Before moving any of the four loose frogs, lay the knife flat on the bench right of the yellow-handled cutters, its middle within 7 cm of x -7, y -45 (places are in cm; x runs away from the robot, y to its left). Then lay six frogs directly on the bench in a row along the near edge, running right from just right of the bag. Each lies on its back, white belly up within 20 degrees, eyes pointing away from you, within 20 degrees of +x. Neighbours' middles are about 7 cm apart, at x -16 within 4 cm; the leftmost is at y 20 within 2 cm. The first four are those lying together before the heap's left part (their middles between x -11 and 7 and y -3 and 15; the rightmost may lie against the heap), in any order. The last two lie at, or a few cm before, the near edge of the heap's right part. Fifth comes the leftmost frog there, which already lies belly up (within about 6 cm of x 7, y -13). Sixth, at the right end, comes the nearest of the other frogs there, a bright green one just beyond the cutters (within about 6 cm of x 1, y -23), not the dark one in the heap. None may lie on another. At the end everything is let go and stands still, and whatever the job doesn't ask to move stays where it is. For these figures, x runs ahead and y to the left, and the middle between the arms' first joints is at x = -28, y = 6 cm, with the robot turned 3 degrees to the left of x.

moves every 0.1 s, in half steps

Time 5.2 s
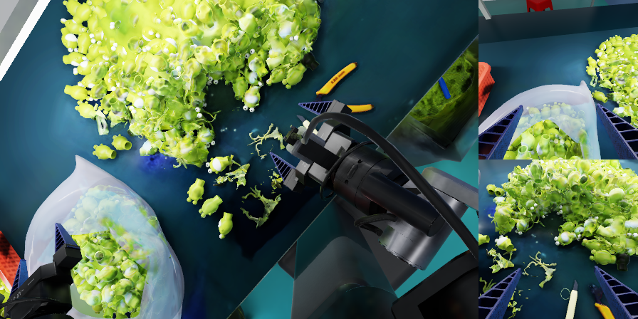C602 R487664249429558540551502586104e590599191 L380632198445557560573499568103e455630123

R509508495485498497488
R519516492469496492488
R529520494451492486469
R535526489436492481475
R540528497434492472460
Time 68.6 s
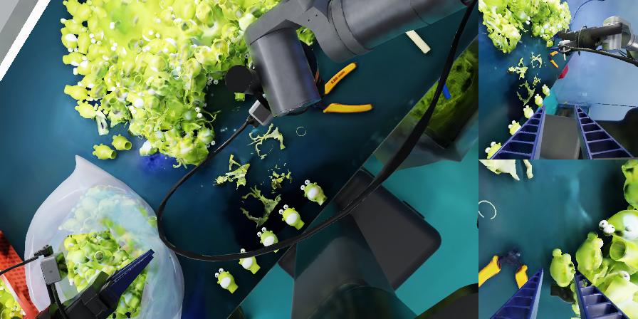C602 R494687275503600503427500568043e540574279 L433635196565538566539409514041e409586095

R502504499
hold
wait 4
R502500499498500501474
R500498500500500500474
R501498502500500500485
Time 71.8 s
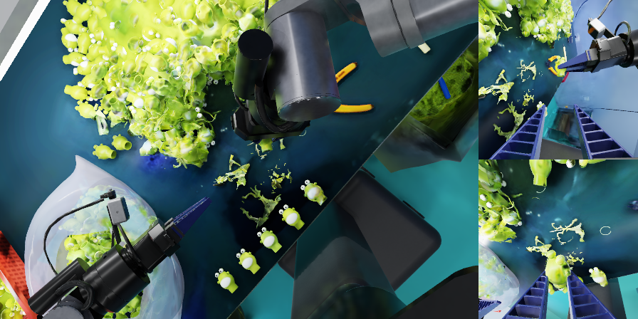C602 R477662243472592473596529500025e554569277 L456648219565538566539409514041e411601112

R469486458457588484490e521526490 L528514526
R468486456454584484490 L521512521
R469486458456580482490 L518512518
R477490467466560485490 L515510514
R486494475475540490490 L512506508
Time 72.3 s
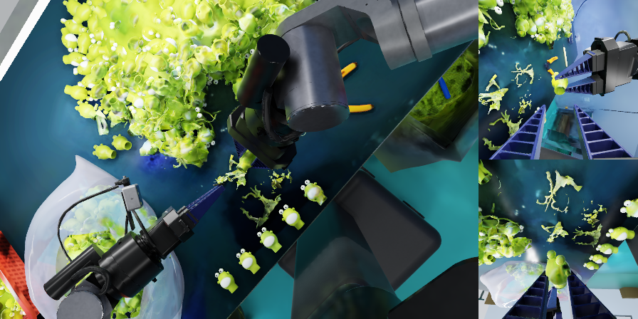C602 R470658233463585463574503433025e557573276 L460650223565538566539409514041e412604116

R492498488488520495490 L505502503
R500500494 L503502503
hold
hold
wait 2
L519510516503496500495
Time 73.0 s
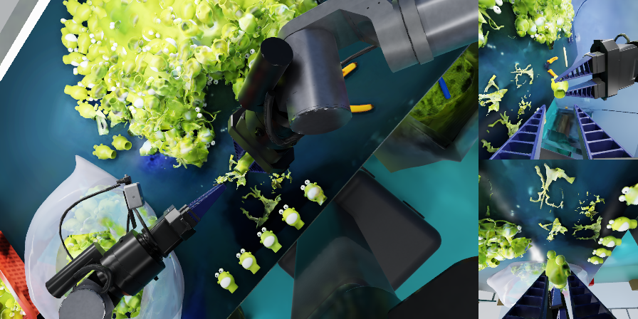C602 R469658232462584462571500429025e558574276 L461651225564538567539409514040e413605117

L537520531504490502495
L544520530
L536516524
L516508515500500500471
L504502505500500500471
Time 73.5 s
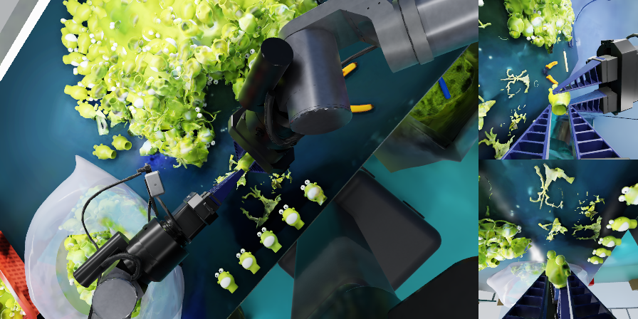C602 R469658232462584462571500429025e558574276 L468655230562537569539409514020e415608121

L498500501498500501483
L500498500500500500493
L500498500500500500493
L500500500500500500494
R500500500500500500533 L500500500497498497490
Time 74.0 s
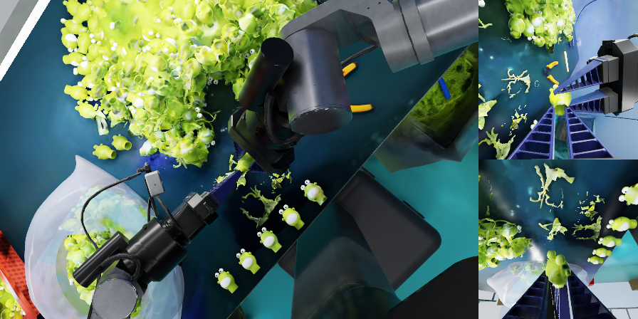C602 R469658232462584462571500429029e558574276 L468655230562538569539409515015e415608121

R500500500500500500533 L500500500496498495490
R500500500502500499523 L500500500484490482490
R500500500503498497505 L500500500470482468490
R499500498506498495500 L499504498452472447490
R498500501509498492500 L499504498439464431490e502502499
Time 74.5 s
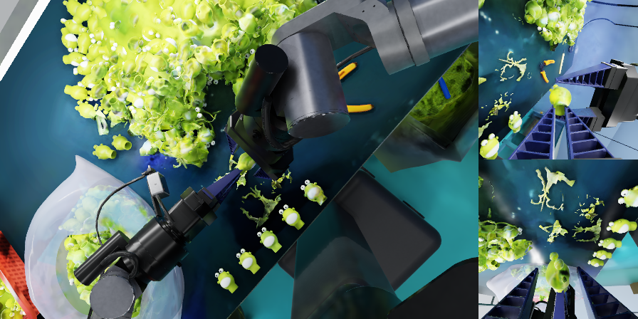C602 R470658233465587465571500429056e556574276 L468654231562537569504410544015e414607122

R502498499511496491500 L499506498433460428490e502502496
R500498500511496491500 L500502500432460427490
R500498500512496490500 L500502497432460424490
R500498503514496488500 L499504498432460427490
R498498501514496488500 L500506497432460427490
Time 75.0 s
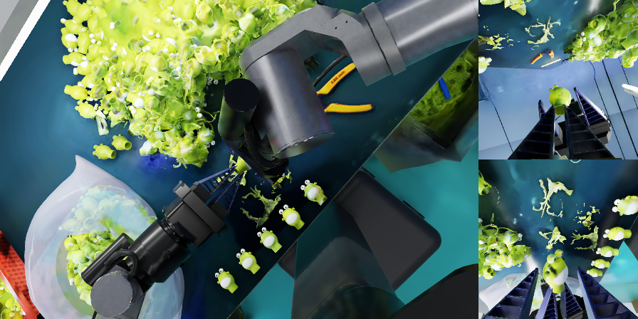C602 R470658233475593473573500432056e550575277 L468655231562537569435475572015e413605122

R498498501512496490500 L502502499432460427490e492488499
R498498501509498492500 L502502496433462428490e492490499
R500498503508498493500 L502500499437462430490
R500500503506498495500 L502502499452470447490
R498500501506498498500 L503502497466480463490
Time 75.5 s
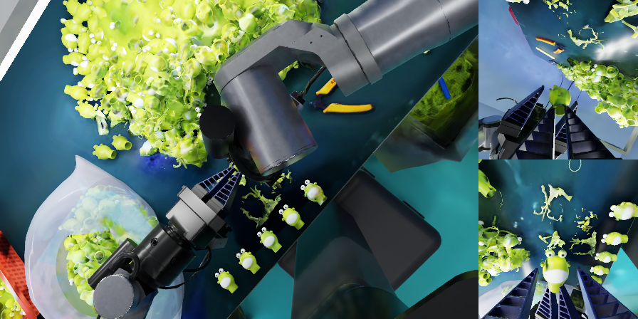C602 R470658233481596478574500433056e545576278 L468655231562537569424552540015e410602122

L500502497484492482490
hold
hold
hold
hold
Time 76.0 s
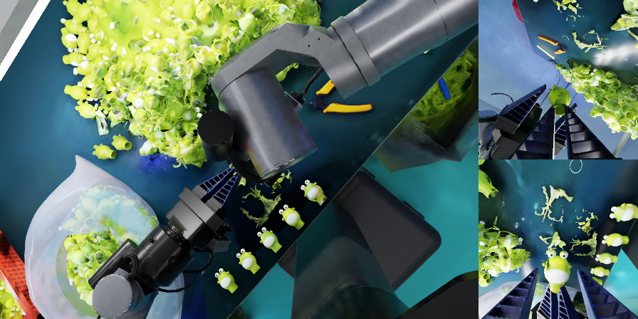C602 R470658233481596479575500433056e544576278 L468655230562537569426557536015e410602122

hold
hold
R500500500502500499460
R500500500502500499460
R500498500500500500474
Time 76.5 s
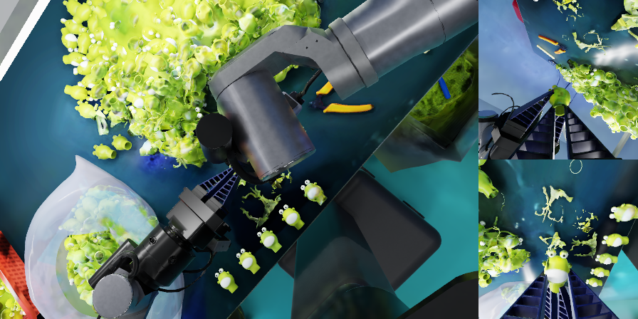C602 R470658233482596480575500433028e543576278 L468655231562537569426557536014e410602123

R500500503500500500490
R498500501500500500490
R498500501500502500490
L499498498500500500527
L499498498498500501527
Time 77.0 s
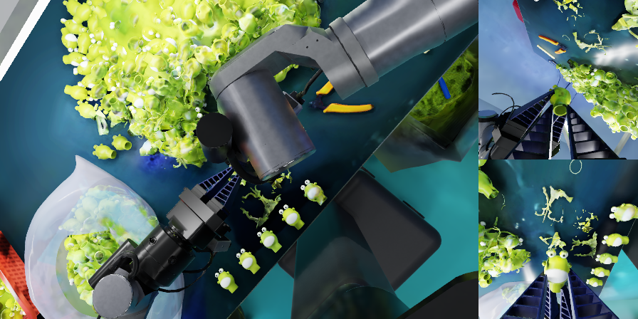C602 R470658233482596480574500433028e544576278 L468655230562537569426557536028e410601121

L486492483498500501520
L474484470
R517506498504482502490 L456470446
R534512497510462502490 L448458426
R564522492517438501490 L447456416
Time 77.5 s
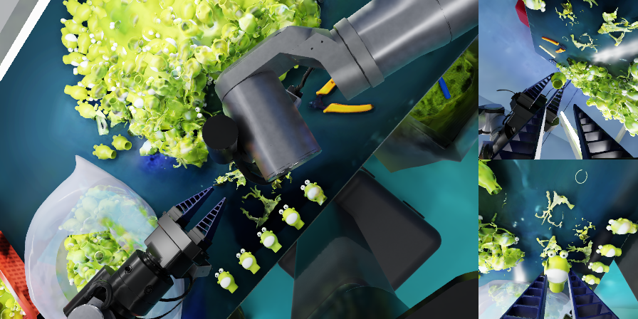C602 R475660233483597482586505450028e545575278 L459648218562538569426557536040e407594110

R582528491521420503490 L457454416
R590532489520410502490 L471464435
R593532486517408498490 L481474456
R593532486516408497490e516512494 L493486480
R592530487515408495490e515518493 L498496494e507502489
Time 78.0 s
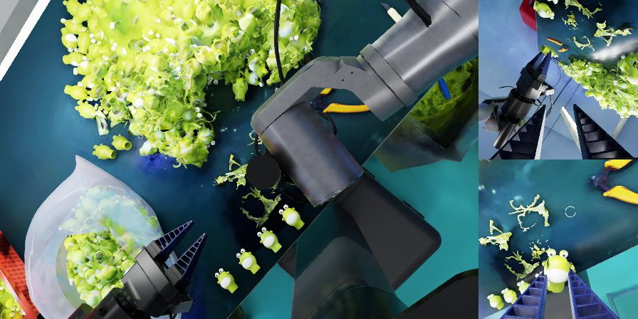C602 R496668232494599491595509531028e548575278 L453642205562538569426557536040e408585098

R589532484512408492490
R584534484510408494490
R568552481506440495490
R556570479502470496490
R537562484499488496490
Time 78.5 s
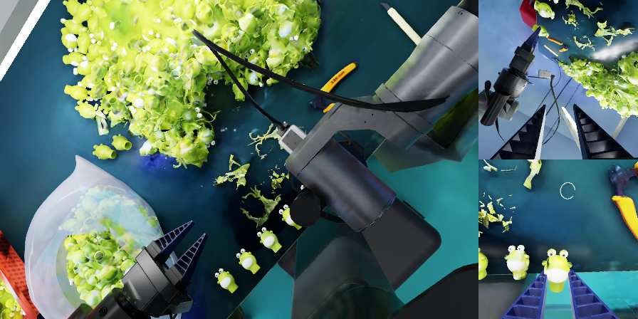C602 R512680229501600496564502577028e550582276 L453642205562538569426557536040e408586097

R522544489
R506530495e508526488
R506526495e509522489
R503516500500502500521
R503508500500502500521
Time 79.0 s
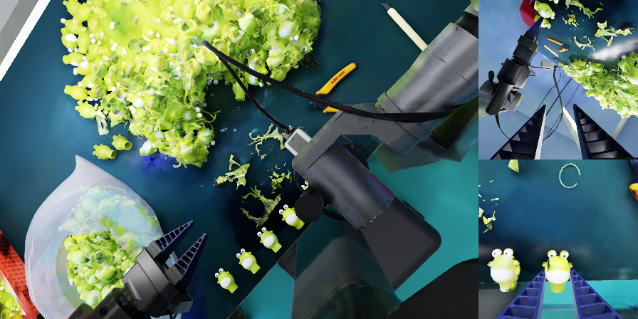C602 R514687227501600496564502577040e551587273 L453642205562538569426557536040e408586097

R503502500500500500515
hold
hold
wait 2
R498474501
R497448503
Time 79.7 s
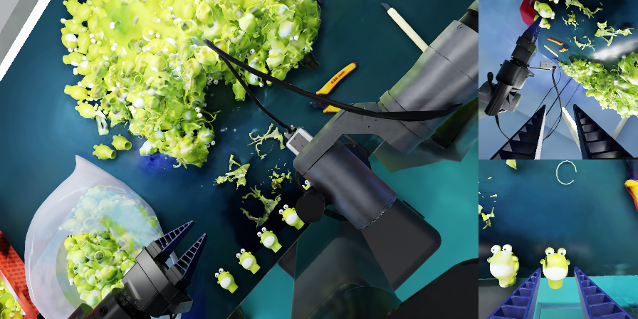C602 R515684228502600496564502577048e553583274 L453642205562538569426557536040e408586097

R488422532498502507500
R487408556496504514500
R487428593497508524500
R492452607495510531500
R501474597498510523500
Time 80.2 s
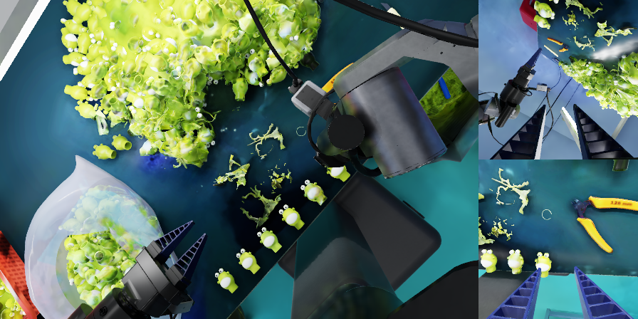C602 R512667246485598491566517574048e566556274 L453642205562538569426557536040e408586097

R502484570497508515500
R499492533498504507500
R503498516
hold
hold
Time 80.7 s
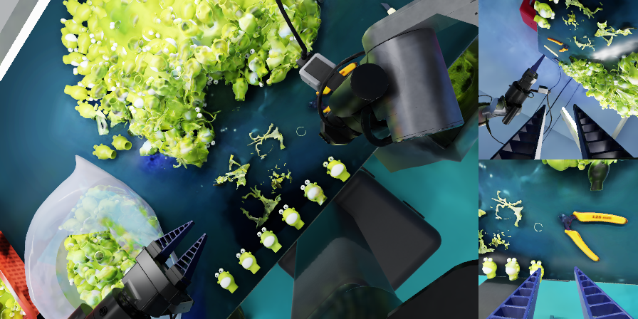C602 R513666252480598491567520572048e570550271 L453642205562538569426557536040e408586097

hold
hold
hold
hold
hold
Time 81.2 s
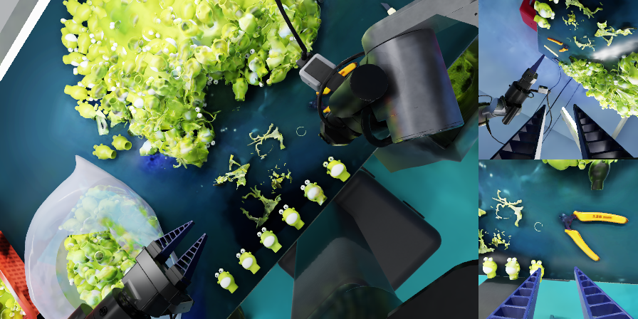C602 R513666252480598491567520572048e570550271 L453642205562538569426557536040e408586097

hold
hold
hold
hold
hold
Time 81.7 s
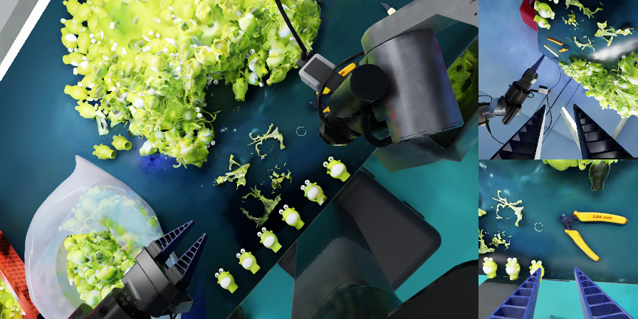C602 R513666252480598491567520572048e570550271 L453642205562538569426557536040e408586097

done
